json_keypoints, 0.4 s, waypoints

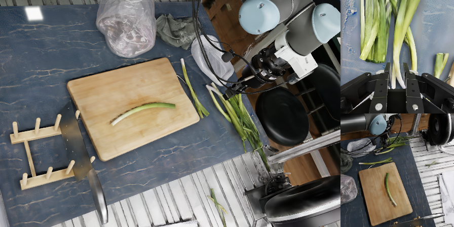R 585 283 52, 0 0 -100, 20 -98 0, 24. Camera 788 -391 762, -23 51 -83, 39 83 40
{"arm": {"points": [585.1, 282.9, 171.8, 580.3, 304.7, 51.9, 589.1, 262.0, 51.7]}}

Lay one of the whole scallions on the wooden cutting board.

{"arm": {"points": [584.5, 285.2, 129.6, 579.5, 307.0, 9.7, 588.5, 263.8, 9.5]}}
